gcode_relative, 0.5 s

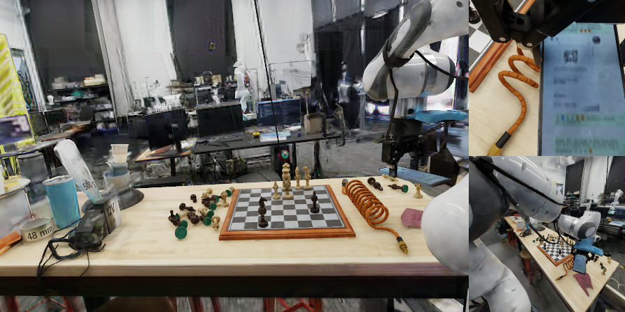R 401 -216 145, -2 3 -100, 10 -99 -3, 79. Camera -217 432 441, 94 -25 -24, -28 -95 -10

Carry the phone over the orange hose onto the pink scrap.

G91 G1 X-5.6 Y-32.8 Z-46.4 A0.0 B0.1 C-3.2 S39.0
